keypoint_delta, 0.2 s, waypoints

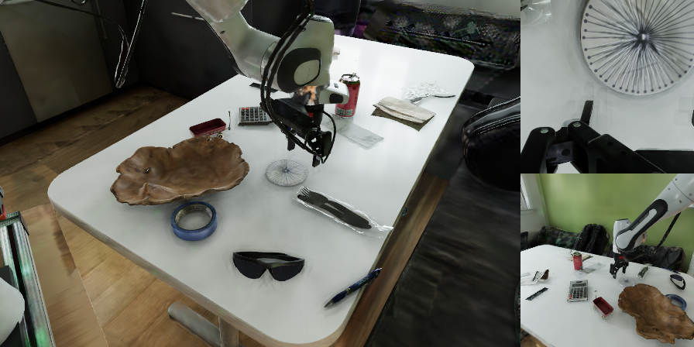R 111 542 771, 0 100 1, -63 -1 78, 88. Camera 563, 0 61 79, 100 0 0

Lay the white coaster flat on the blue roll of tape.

R500501500500499498500501499
